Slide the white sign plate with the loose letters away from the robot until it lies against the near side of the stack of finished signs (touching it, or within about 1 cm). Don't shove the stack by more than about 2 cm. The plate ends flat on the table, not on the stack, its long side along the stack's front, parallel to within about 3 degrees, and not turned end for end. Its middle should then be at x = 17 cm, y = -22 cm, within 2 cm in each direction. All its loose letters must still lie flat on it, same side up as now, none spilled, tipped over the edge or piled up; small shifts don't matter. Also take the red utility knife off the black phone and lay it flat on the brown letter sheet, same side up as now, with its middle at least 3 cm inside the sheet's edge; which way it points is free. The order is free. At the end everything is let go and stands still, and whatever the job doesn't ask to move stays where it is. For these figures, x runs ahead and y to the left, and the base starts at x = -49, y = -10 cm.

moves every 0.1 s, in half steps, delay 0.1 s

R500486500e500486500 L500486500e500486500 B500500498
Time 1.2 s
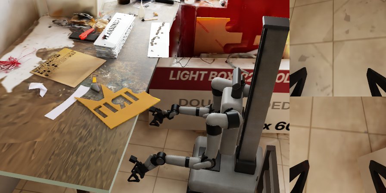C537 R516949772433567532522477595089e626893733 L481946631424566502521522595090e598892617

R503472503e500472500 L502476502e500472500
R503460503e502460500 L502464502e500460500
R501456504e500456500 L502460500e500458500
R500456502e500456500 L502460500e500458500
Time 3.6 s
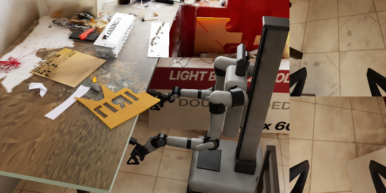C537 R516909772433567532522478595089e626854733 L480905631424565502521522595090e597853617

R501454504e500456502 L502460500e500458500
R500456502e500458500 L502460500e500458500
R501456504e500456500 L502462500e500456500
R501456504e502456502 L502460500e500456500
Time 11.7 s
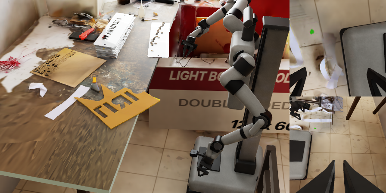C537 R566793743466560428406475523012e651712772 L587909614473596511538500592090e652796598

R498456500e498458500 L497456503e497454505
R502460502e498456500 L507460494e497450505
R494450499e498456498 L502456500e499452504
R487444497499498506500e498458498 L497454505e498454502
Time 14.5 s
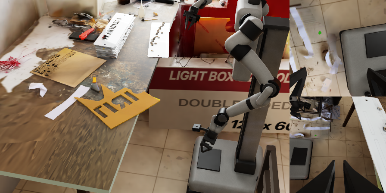C537 R566745744466560428406474523012e651663772 L587860615472595511538500592090e652747598

R495474497e498476498 L498476502e497474505
R500488498e498488498 L507490496e497484507
R491486498e498494498 L500494500e499492504
R491490498e498498500 Le499496504
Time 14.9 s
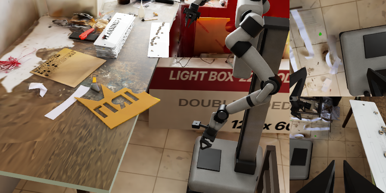C537 R566742744466560428406475523012e651660772 L587857614472595511538500592090e652744598

R493494497e498500500 Le499496504
R493494497
R495494497
R496494499
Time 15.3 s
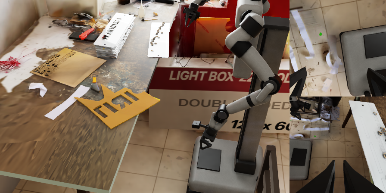C537 R566742743466560427406475523012e650660772 L586857614472595511539501592090e652744598

R498496500
hold
hold
R471498507500500500540
R443498513500500500540
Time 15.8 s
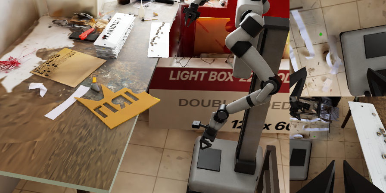C537 R564742744465560428406474523026e649662773 L586857614472595511539501592090e652744598

R418500516498500498540
R411508514497500497524
R414514511498500498513
R428522506
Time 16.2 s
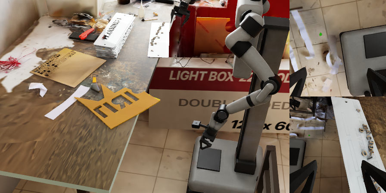C537 R546742748464559428407472524068e641671776 L586857614472595511539501592090e652744598

R446530506
R456534504
R471536500
R482536500
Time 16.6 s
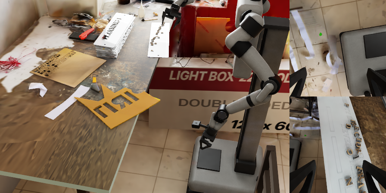C537 R536747750464559427407473524069e634680776 L586857614472595511539501592090e652744598

R494522499
R500508500
hold
hold
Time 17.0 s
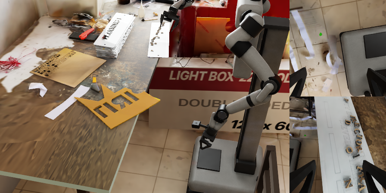C537 R535750749465559427407473524069e632684776 L586857614472595511539501592090e652744598

hold
hold
hold
hold
hold
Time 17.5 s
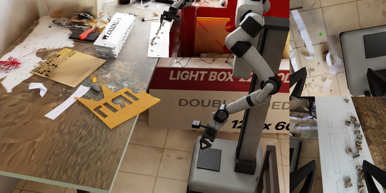C537 R535750750465559427406474523069e632684776 L586857614472595511539501592090e652744598

R502512502
R504522501
R506526499
R503518495
R501512496
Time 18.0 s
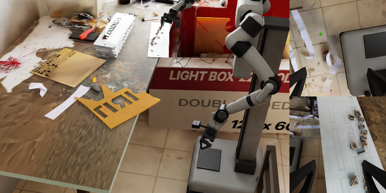C537 R537755750466560427406475523069e632686776 L586857614472595511539501592090e652744598

R500510498
R500512498
R500512498
R500506498
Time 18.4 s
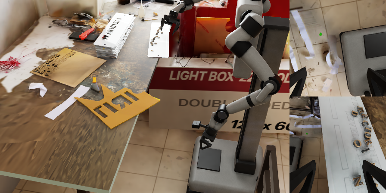C537 R537757750466560427406475523069e631688776 L586857614472595511539501592090e652744598

hold
R498496498
R498496498
R498496498
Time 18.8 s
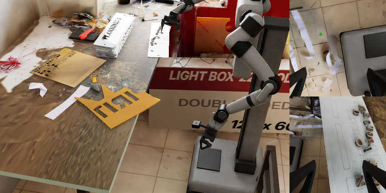C537 R537758750466559427406475524069e631688776 L586857614472595511539501592090e652744598

hold
hold
hold
R500500500500500500488
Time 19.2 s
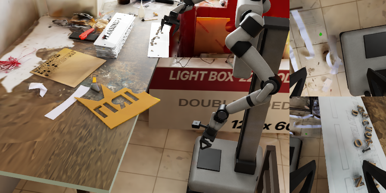C537 R537758750466559427406474524069e631688776 L586857614472595511539501592090e652744598

R500500500500500500488
R500498498500500500493
hold
hold
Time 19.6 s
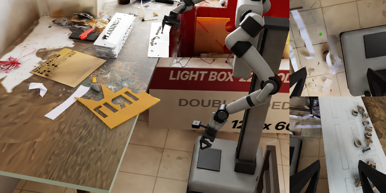C537 R537758750465559427406474524057e631688776 L586857614472595511539501592090e652744598

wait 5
R500500500500500500495
R500500500500500500495
hold
hold
hold
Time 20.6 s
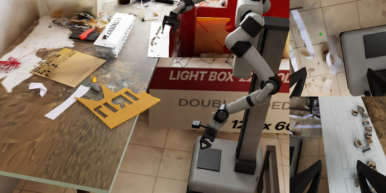C537 R537758750465559427406474524052e631688775 L586857614472595511539501592090e651744598

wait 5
B504503500
B508505500
B512508500
B514510500
B515512500
B515512500
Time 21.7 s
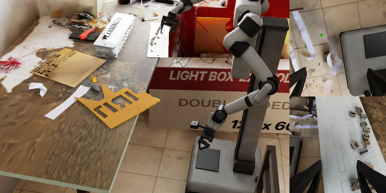C537 R533758749466559427406474523052e628688774 L583857613472595511539501592090e649744597

B515512500
B515512500
B515512500
B511509500
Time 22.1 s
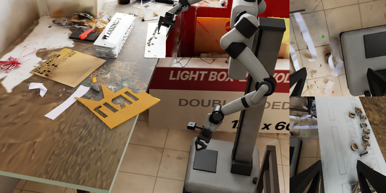C537 R529758747466559427406474523052e624688773 L579857611472595511539501592090e645744595

B507506500
B504503500
hold
hold
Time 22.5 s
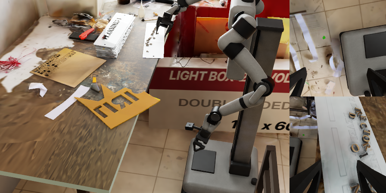C537 R527758746466559427406474523052e621688772 L577857610472595511539501592090e642744594

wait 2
B505504500
B508507500
B512510500
B514512500
B515512500
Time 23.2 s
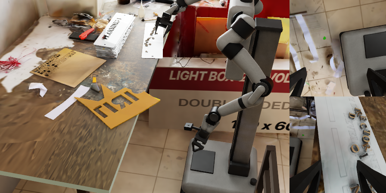C537 R525758745466559427406474523052e619688771 L574857609472595511539501592090e640744593

B516512500
B516512500
B516512500
B515512500
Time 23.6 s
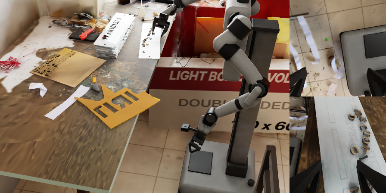C537 R520758743466559427406474523052e615688769 L570857607472595511539501592090e635744591

B515512500
B515512500
B515512500
B515512500
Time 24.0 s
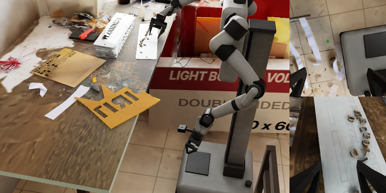C537 R516758741466559427406474523052e610688767 L566857605472595511539501592090e631744589

B515512500
B515512499
B515512500
B515512500
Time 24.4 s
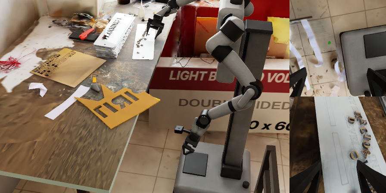C537 R511758739466559427406474523052e606688765 L561857603472595511539501592090e627744587

B516512500
B516511500
B516511500
B515512500
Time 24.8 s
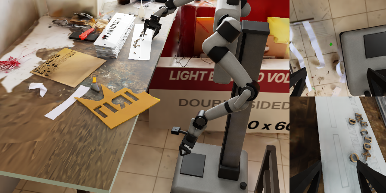C537 R507758737466559427406474523052e601688763 L557857602472595511539501592090e622744585

B515512500
B515512500
B515512500
B515512500
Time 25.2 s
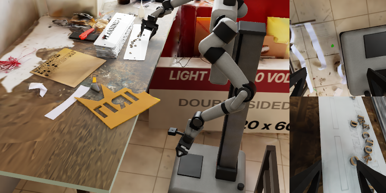C537 R503758735466559427406474523052e597688761 L552857600472595511539501592090e618744583

B515512500
B511509500
B507506500
B504503500
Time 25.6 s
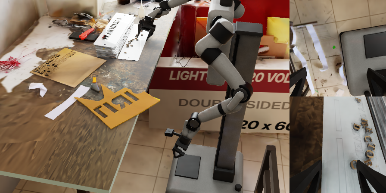C537 R499758733466559427406474523052e594688760 L549857598472595511539501592090e614744582

hold
hold
hold
hold
R508474498500500500520
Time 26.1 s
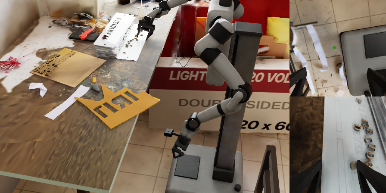C537 R499758733466559427406474523052e594687759 L548857598472595511539501592090e614744581

R514452497500500500520
R515420503503502497512
R512404510507504494500
R496398509516506488500
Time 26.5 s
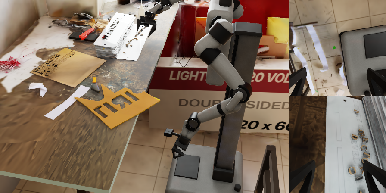C537 R500745732465560428406475525071e596679760 L548857598472595511539501592090e614744581

R481400508522508481500
R448420504524510478500
R420440502522510479500
R401462496522508479500
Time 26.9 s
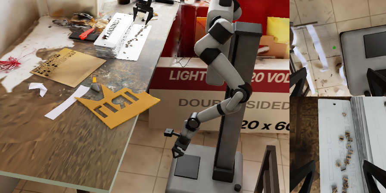C537 R491730735470576442406486530071e593670758 L548857598472595511539501592090e614744581

R399472490522508479500
R399476488520508481500
R400476486518506481500e386524450
R415482486515504484500e397514445
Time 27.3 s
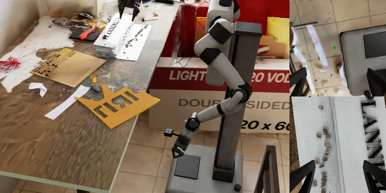C537 R472727737479588458407495535071e574675752 L548857598472595511539501592090e614744581

R428490481511504485500
R446492488509504488500
R454492488508504490500
R473490490503500495500
